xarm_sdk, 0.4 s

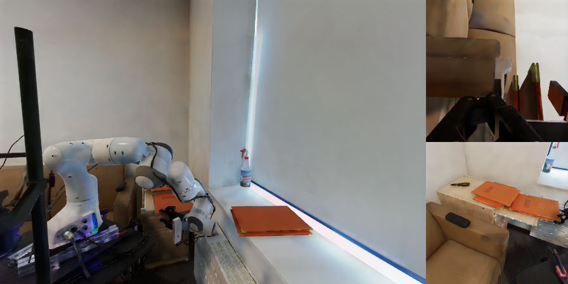R 373 -82 -26, -16 99 1, 0 -1 100, 54. Camera -348 -858 546, 86 50 -11, 51 -86 3
arm.set_servo_cartesian([372.8, -81.6, -26.1, 89.2, -0.1, -170.7])
arm.set_gripper_position(541)

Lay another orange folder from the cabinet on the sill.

arm.set_servo_cartesian([370.8, -82.0, -22.7, 89.9, 0.1, -170.0])
arm.set_gripper_position(543)
